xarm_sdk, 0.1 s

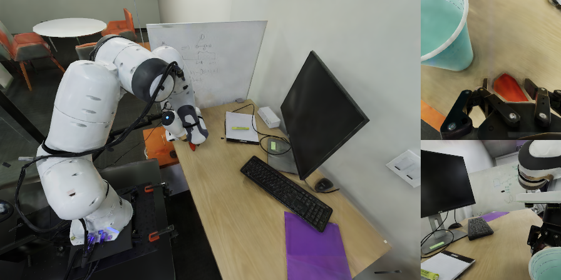R 422 344 13, 40 29 -87, 60 -80 1, 74. Camera 250 -332 800, 26 62 -74, 94 -32 7
arm.set_servo_cartesian([421.7, 344.0, 13.3, 179.6, -29.5, 37.1])
arm.set_gripper_position(714)

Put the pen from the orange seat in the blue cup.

arm.set_servo_cartesian([420.0, 342.6, 15.2, 179.6, -29.6, 37.1])
arm.set_gripper_position(710)
